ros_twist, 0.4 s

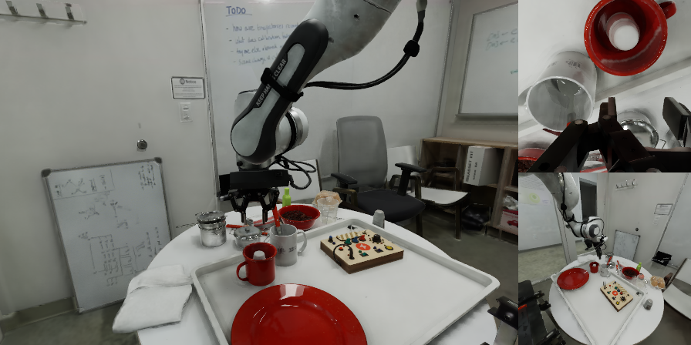R 694 200 152, 13 -4 -99, 41 91 1, 45. Camera 122 488 450, 85 -46 -25, -48 -88 -4

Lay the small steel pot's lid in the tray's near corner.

twist: {linear: {x: 0.114, y: -0.016, z: 0.011}, angular: {x: -0.15, y: -0.30, z: 0.00}}
gripper: {position: 0.045}
